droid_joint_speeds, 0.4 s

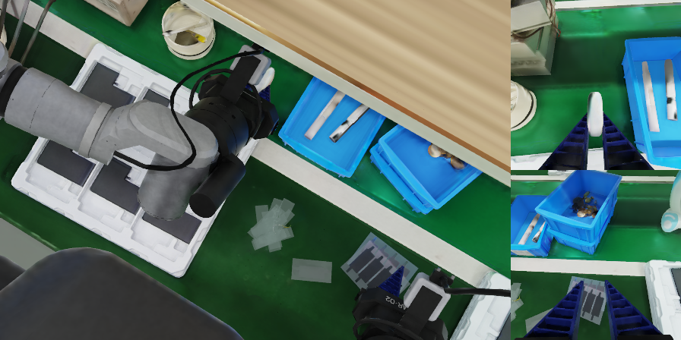R joints -21 -81 72 -148 21 68 8, 299 -245 138, 77 5 -64, 7 -100 -1, 30. L joints -52 39 -76 -107 2 76 -3, 448 87 79, 74 -1 -67, -2 -100 0, 17. Camera 177 -64 1038, 15 9 -98, 51 -86 0

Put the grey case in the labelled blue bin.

[0.00, 0.00, 0.00, 0.00, 0.00, 0.00, 0.00, 0.71, -0.22, -0.28, 0.07, 0.02, 0.19, 0.20, 0.16, 0.97]
